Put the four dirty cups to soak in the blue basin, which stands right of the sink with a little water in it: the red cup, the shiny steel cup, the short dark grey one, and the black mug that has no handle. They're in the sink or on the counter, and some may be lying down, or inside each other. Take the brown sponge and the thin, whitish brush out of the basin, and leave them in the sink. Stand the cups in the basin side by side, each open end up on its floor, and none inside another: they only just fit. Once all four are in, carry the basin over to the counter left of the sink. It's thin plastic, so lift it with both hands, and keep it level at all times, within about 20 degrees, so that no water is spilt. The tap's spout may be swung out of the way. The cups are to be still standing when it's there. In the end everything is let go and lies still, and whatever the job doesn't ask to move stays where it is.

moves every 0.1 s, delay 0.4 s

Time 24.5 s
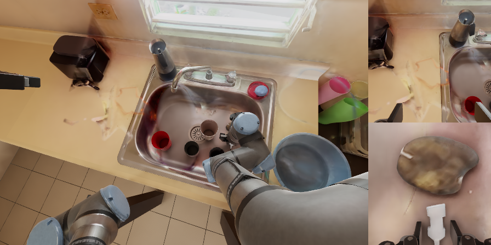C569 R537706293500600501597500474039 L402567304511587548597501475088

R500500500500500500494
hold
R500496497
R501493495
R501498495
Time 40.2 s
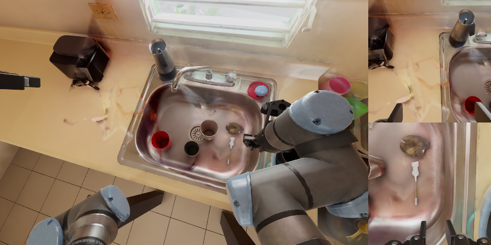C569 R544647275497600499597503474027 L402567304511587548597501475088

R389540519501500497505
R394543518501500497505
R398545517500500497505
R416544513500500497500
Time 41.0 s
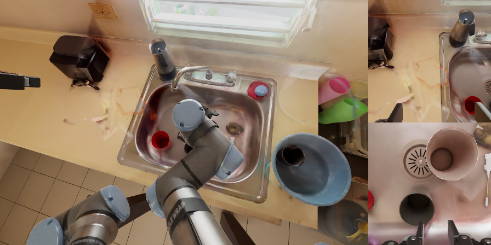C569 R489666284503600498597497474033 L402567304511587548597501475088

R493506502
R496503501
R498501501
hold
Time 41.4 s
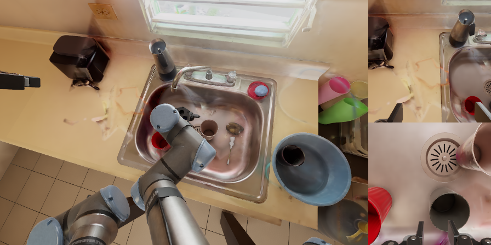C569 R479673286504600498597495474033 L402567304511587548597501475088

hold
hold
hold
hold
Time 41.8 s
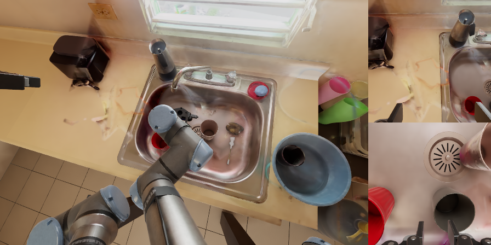C569 R478674286504600498597495474033 L402567304511587548597501475088

R502513499
R503526497
R503540497
R504551496
R504549497
R504544497
R503531498
R503520498
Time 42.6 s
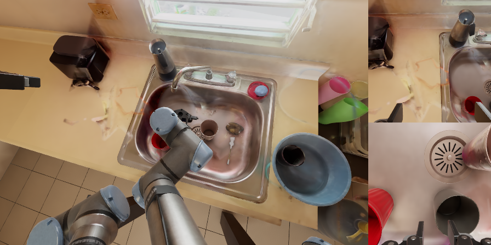C569 R478680286504600499597496474033 L402567304511587548597501475088

R502511499500500499468
R502506499500500499468
R502503499500500499468
R501502499
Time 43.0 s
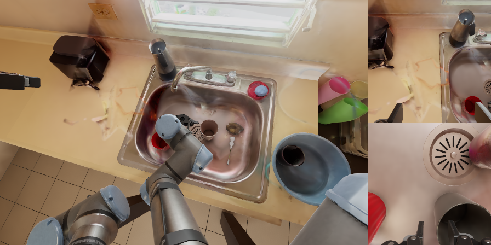C569 R478690286504600499597496474033 L402567304511587548597501475088

R501501499500500500480
R501500499500500500495
R501500499500500500495
R501500499500500500495
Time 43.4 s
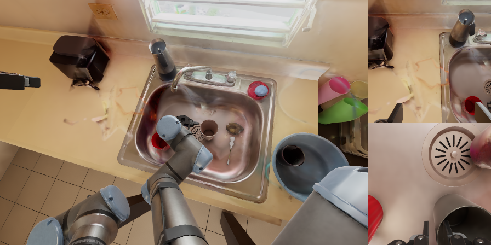C569 R479691286505600499597495474005 L402567304511587548597501475088

hold
hold
hold
hold
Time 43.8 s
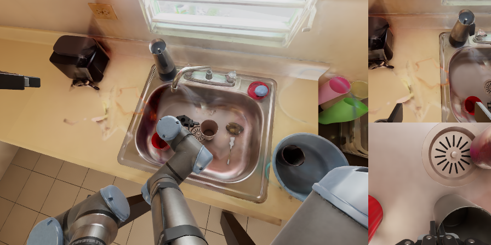C569 R479691286505600499597495474005 L402567304511587548597501475088

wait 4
R501487499
R501475499
R506453492
R511435487
R525424478
R539419471
R553421466
R564424463
R573430462
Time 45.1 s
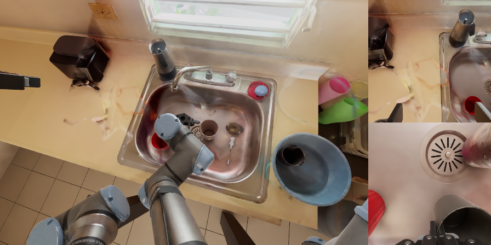C569 R480682284505600499596495474005 L402567304511587548597501475088

R579434462
R584439463
R588443464
R591447467
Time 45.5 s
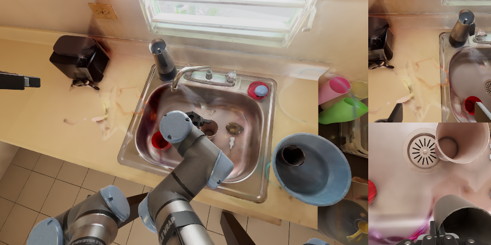C569 R493661276505600499596495474005 L402567304511587548597501475088

R594450469
R596453472
R598455474
R600458477
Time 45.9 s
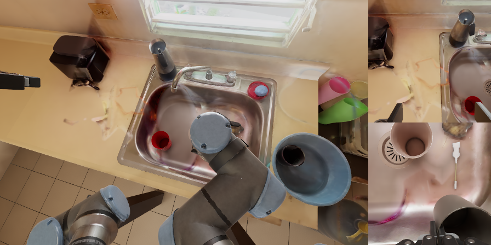C569 R513646267505600499596495474005 L402567304511587548597501475088

R602461479
R603464483
R604466485
R606471488
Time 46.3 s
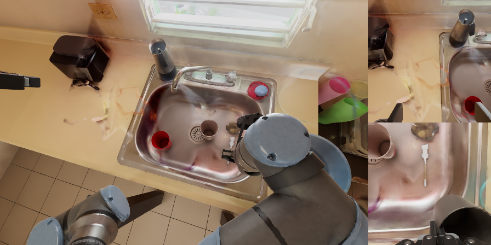C569 R536635261505600499596495474005 L402567304511587548597501475088

R607475489
R602485491
R595493493
R576505495
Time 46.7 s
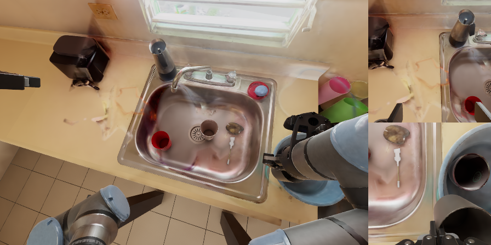C569 R558628257505600499596495474005 L402567304511587548597501475088

R558515498
R538514500
R522511500
R512507500
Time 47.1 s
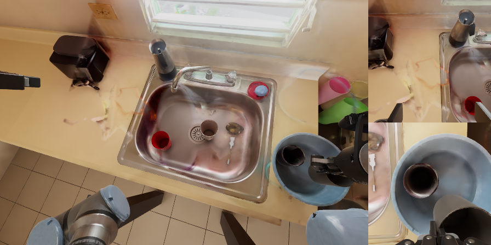C569 R585624255505600499597495474005 L402567304511587548597501475088

R506504500
R503502500
hold
hold
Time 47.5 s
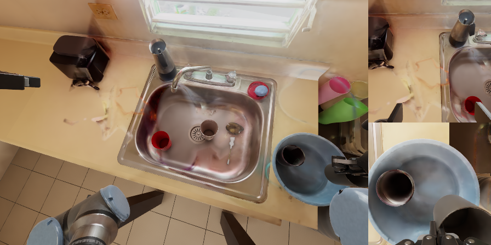C569 R593627255505600499597495474005 L402567304511587548597501475088

hold
hold
hold
R500511500
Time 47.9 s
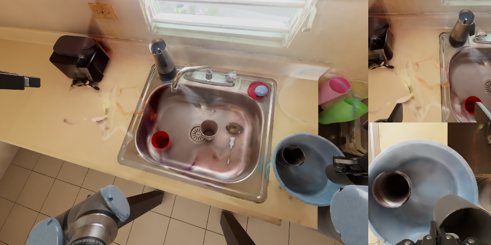C569 R594628255505600499597495474005 L402567304511587548597501475088

R500524500499500499496
R500544500
R500561500
R500563500
R500561499
R500551499
R500541499
R500528500
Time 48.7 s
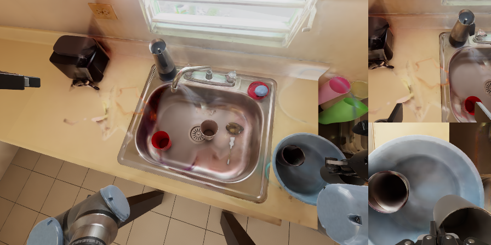C569 R595639255505600498596494474005 L402567304511587548597501475088

R500517500
R500509500500500500517
R500505500500500500517
R500502500500500500517
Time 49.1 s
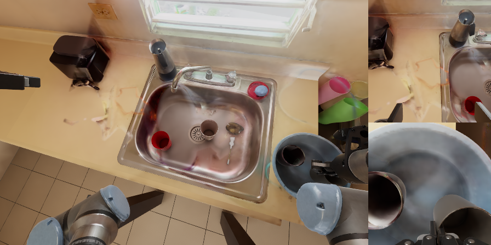C569 R595651255505600498596494474005 L402567304511587548597501475088

R500501500500500500517
R500501500500500500507
hold
hold
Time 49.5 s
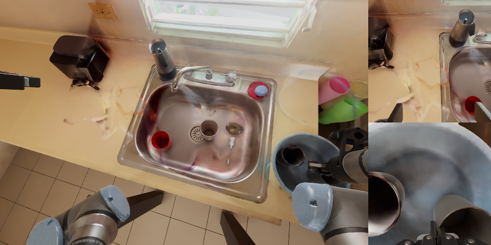C569 R595653255505600498596494474010 L402567304511587548597501475088

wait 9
R499487500
R498474500
R494462504
R489453507500500501500
R474459516501500503500
R460468525501500504500
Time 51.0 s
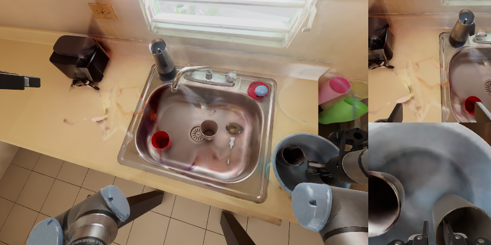C569 R595653255505600498596494474022 L402567304511587548597501475088

R442482536502500506500
R428493545502500507500
R418504551502500508506
R413512554502500509506
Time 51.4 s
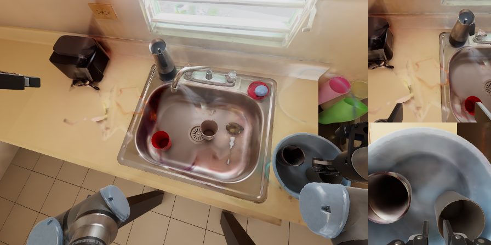C569 R591642257504600498597495474022 L402567304511587548597501475088

R410518556503500509508
R409522556503500509508
R409526556503500509505
R409529556503500509500
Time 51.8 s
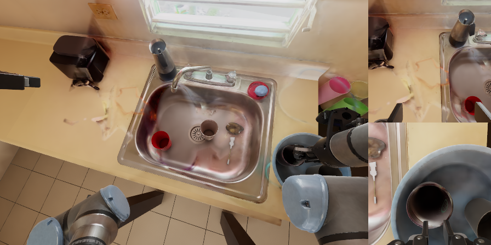C569 R574641268498600500597501474022 L402567304511587548597501475088

R410533555502500509500
R410536555502500509500
R415539552502500508500
R420541549502500508500
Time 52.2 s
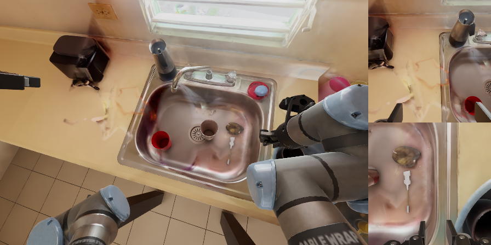C569 R555646280492600502596508474029 L402567304511587548597501475088

R435540540502500507500
R449538531502500506500
R466528520501500504500
R480518512
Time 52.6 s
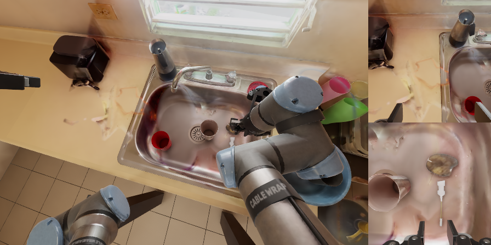C569 R532656294484599504595516475031 L402567304511587548597501475088

R489510507
R494505504
R497502502
R498501501
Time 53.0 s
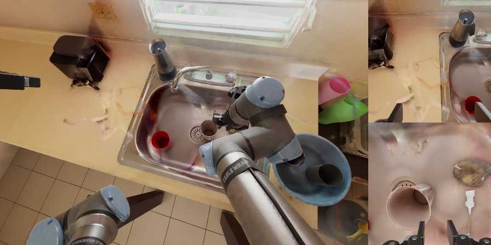C569 R521664301480598505595521475031 L402567304511587548597501475088

hold
hold
hold
hold
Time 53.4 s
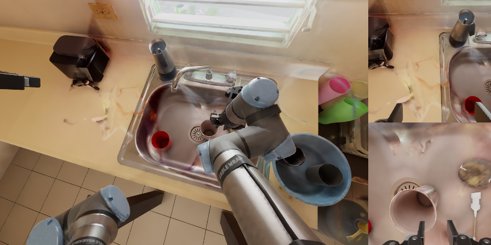C569 R520665302479598505594521475031 L402567304511587548597501475088

hold
R498512500
R495525499
R492539500
R490549500
R491547500
R492542500
R495530500
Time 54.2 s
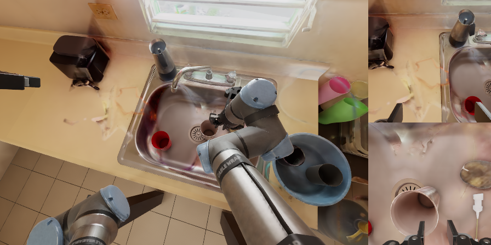C569 R518668302479598505594522475031 L402567304511587548597501475088

R497519499
R499511499500500500470
R500506499500500500470
R501503499500500500470
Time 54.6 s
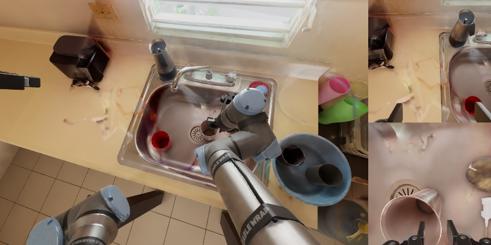C569 R516679303479598505594522475031 L402567304511587548597501475088

R501502499
R501501499500500500482
R501501499500500500495
R501500499500500500495
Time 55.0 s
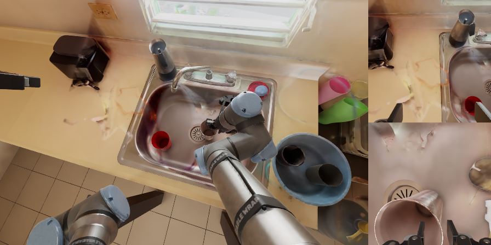C569 R516681303479598505594522475018 L402567304511587548597501475088

R501500499500500500495
hold
hold
hold
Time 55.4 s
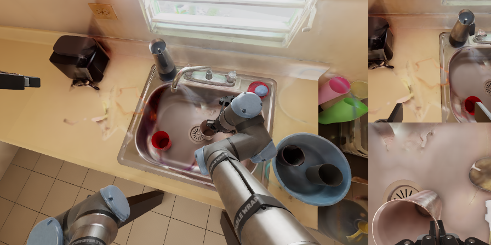C569 R516682303479598506594522475006 L402567304511587548597501475088

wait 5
R500486500
R500473500
R507449498
R513428497
R528416491
R541409486
R555411480
R565414476
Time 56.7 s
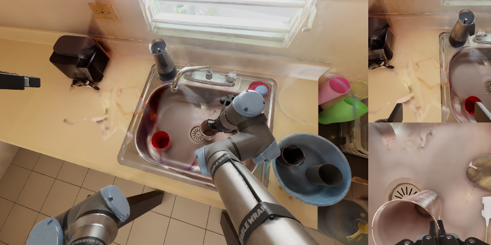C569 R517675302479598505594521475006 L402567304511587548597501475088

R574419473
R579424471
R584429469
R587433468
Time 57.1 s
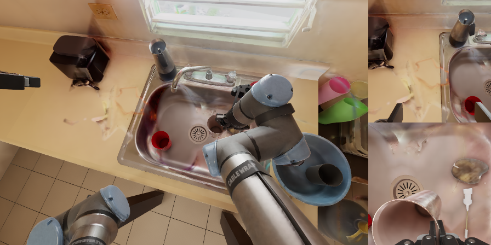C569 R525656299479598505594521475006 L402567304511587548597501475088

R590438466
R592442465
R595446464
R597450464
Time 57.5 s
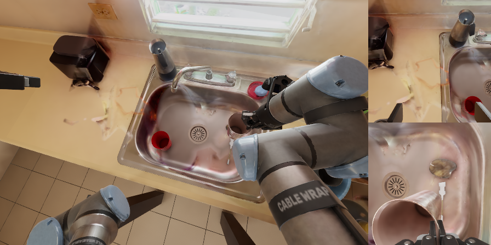C569 R547637291479598505594522475006 L402567304511587548597501475088

R599456463
R600461463
R595473465
R589484467
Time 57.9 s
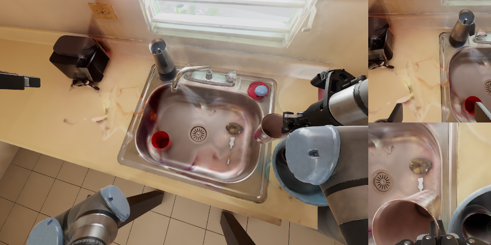C569 R569623282479598505594522475006 L402567304511587548597501475088

R570500474
R553513480
R534514487
R520511493
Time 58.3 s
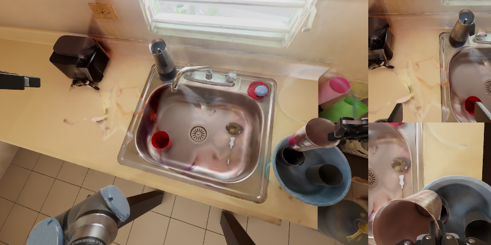C569 R593616274479598505594522475006 L402567304511587548597501475088

R510507496
R505503499
R502501500
hold
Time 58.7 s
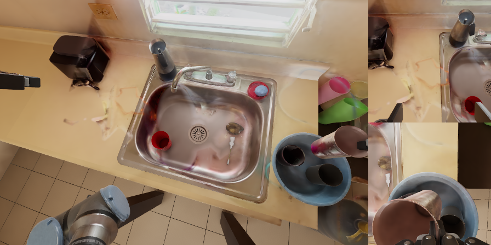C569 R605618269479598505594522475006 L402567304511587548597501475088

R499498501
R498498501
R498498501
R498498501
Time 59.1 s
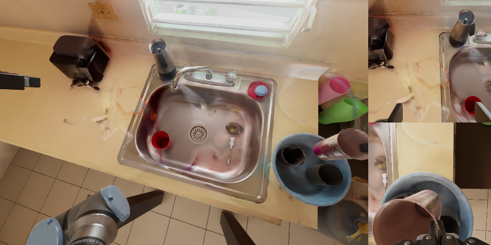C569 R606619269479598506594522475006 L402567304511587548597501475088

R499498501
hold
hold
hold
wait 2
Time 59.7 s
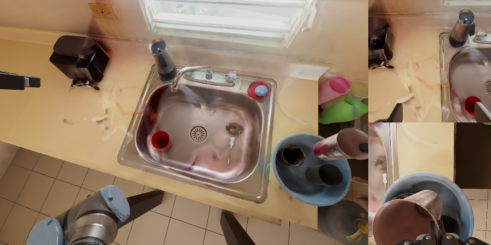C569 R606619269479598505594522475006 L402567304511587548597501475088

hold
R501513499500500501495
R501525500499500503495
R501546500
R500562500
R500565499
R499563499
R499552499
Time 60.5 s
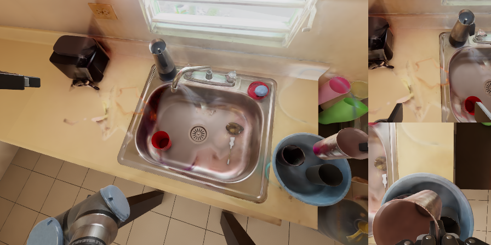C569 R606621269478597506594522475006 L402567304511587548597501475088

R499542499
R499529499
R499519499
R499511499500500500516
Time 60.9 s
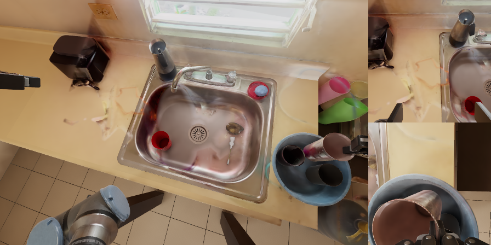C569 R607635269477597505594524475006 L402567304511587548597501475088

R499506499500500500516
R499504499500500500516
R499502499500500500516
R499501499500500500507
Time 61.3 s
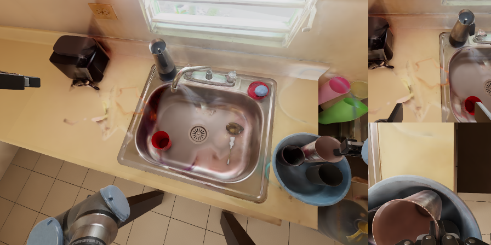C569 R606643269477597505594524475006 L402567304511587548597501475088

hold
hold
hold
hold
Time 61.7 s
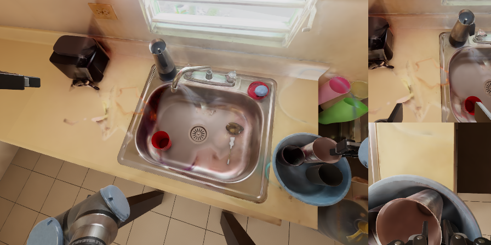C569 R606644269477597505594524475022 L402567304511587548597501475088

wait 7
R504487500
R507474499
R503465499
R498459500
R478468502
R459477505
R435491509
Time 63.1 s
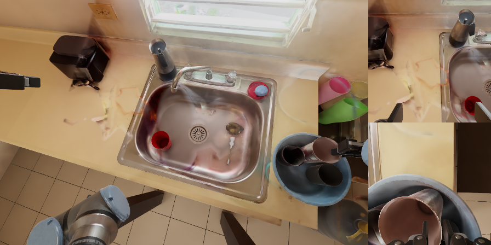C569 R607641269477597505594524475022 L402567304511587548597501475088

R416503511
R403512513
R395518514
R392522514500500499505
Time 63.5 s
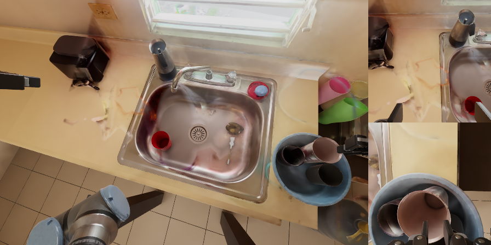C569 R603633269477597505594524475022 L402567304511587548597501475088

R391525513500500499505
R390527513500500499506
R391528513500500499506
R391529513
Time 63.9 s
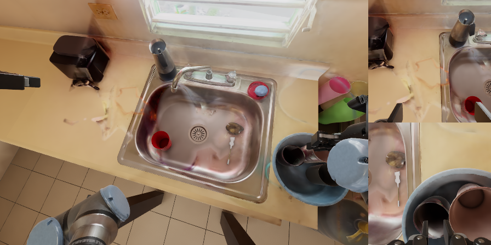C569 R581635273477597505594524475022 L402567304511587548597501475088

R391530513
R391532513
R391533513
R391533513
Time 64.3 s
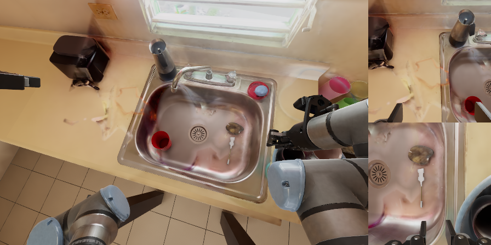C569 R555640277477597505594523475027 L402567304511587548597501475088

R391534513500500499500
R392534513500500499505
R392534513500500499505
R391534514500500499505
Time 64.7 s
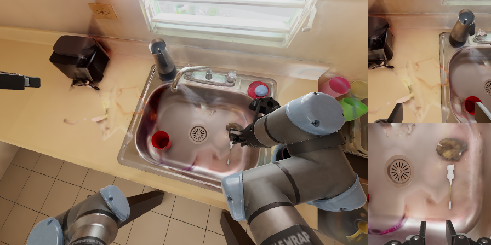C569 R525648281478597505594523475028 L402567304511587548597501475088

R391534514500500499505
R395534514
R398533513
R413529511
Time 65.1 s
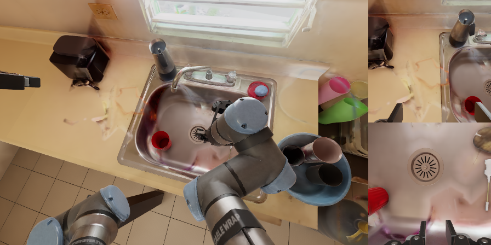C569 R499656285478597505594522475031 L402567304511587548597501475088

R428525509
R451517506
R470511504
R484507502
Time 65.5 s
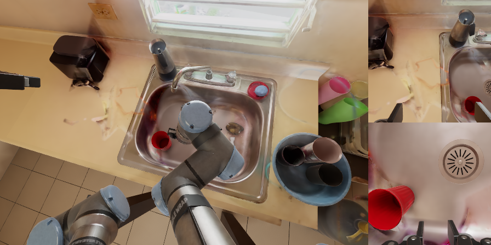C569 R477663288479598505594522475033 L402567304511587548597501475088

R492504501
R496503501
R499502500
hold
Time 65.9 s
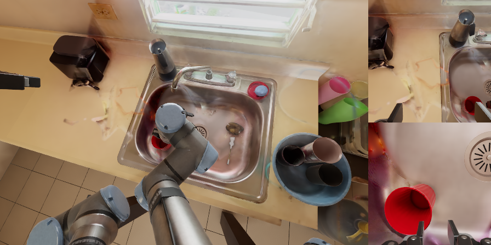C569 R463668290479598505594522475033 L402567304511587548597501475088

hold
hold
hold
hold
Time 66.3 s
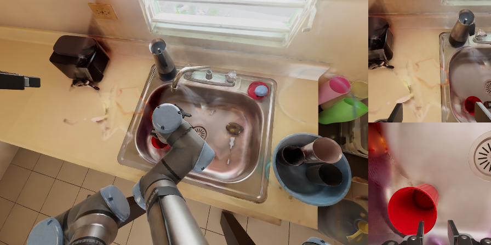C569 R462668290479598505594522475033 L402567304511587548597501475088

hold
hold
hold
hold
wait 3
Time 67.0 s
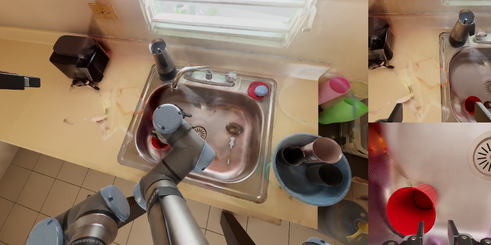C569 R462668290479598505594522475033 L402567304511587548597501475088

R497512501
R494525502
R491538503
R489547503
R490545502
R491540502
R493528502
R495518502
R497510501501500499468
